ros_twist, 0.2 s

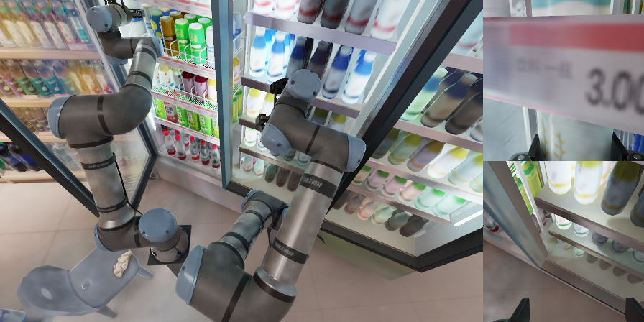R 263 -170 1104, 48 3 -88, 1 -100 -3, 88. L 858 412 1268, 97 -8 -24, -8 -100 0, 64. Camera -332 0 1666, 62 -6 -78, -5 -100 3

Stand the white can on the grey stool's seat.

right_twist: {linear: {x: 0.000, y: 0.000, z: 0.000}, angular: {x: 0.00, y: 0.00, z: 0.00}}
right_gripper: {position: 0.088}
left_twist: {linear: {x: -0.187, y: 0.046, z: -0.002}, angular: {x: 0.00, y: 0.00, z: 0.00}}
left_gripper: {position: 0.025}
